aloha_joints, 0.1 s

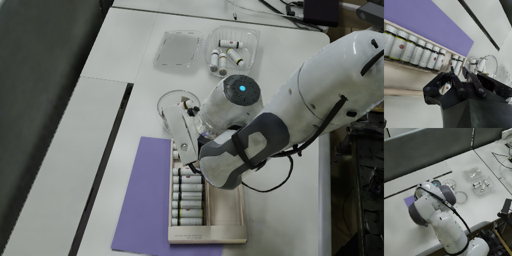R joints 20 37 -23 -127 43 178 109, 593 -134 69, 32 -20 -93, 47 -82 33, 28. Camera 498 471 996, 9 -58 -81, -99 -16 0
[0.343, 0.638, -0.407, -2.219, 0.746, 3.107, 1.909, 0.34]

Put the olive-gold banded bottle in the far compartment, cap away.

[-0.026, 0.555, -0.164, -2.160, 0.594, 2.987, 1.432, 0.34]
